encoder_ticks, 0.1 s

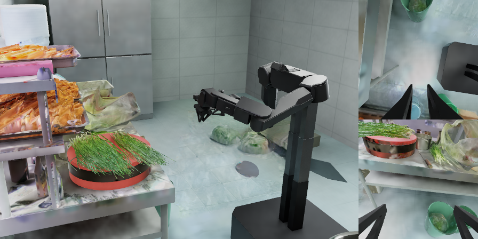R joints 13 17 -13 -133 -13 0 49, 465 -301 183, 95 -6 -30, -2 -99 15, 99. L joints 74 -8 -64 66 73 -28 -86, 633 -60 222, 6 -33 -94, -99 -16 0, 21. Torso joints 60. Base. Camera 1417 1653 909, -34 -88 -34, -93 36 0
2200,2246,1903,529,1895,2052,2607,99,2889,1961,1316,2798,2874,1728,1069,21,60,0,0,2048

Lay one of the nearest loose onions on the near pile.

2200,2246,1903,529,1895,2052,2607,99,2889,1961,1316,2798,2874,1728,1069,21,60,9,-1,2048
